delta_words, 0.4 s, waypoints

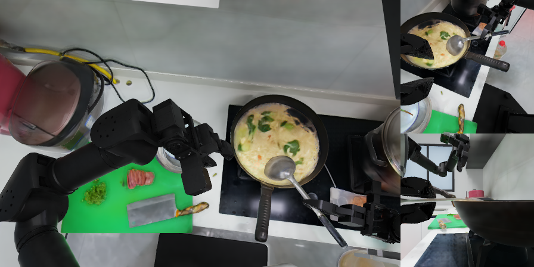R 335 860 80, -96 0 29, 1 100 0, 6. L 57 698 174, 46 89 -8, -86 42 -28, 36. Camera 1021, 0 94 34, 100 0 0

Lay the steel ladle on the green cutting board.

R left 15 up 96 away 12 tipright 1 close 6 L right 0 close 1
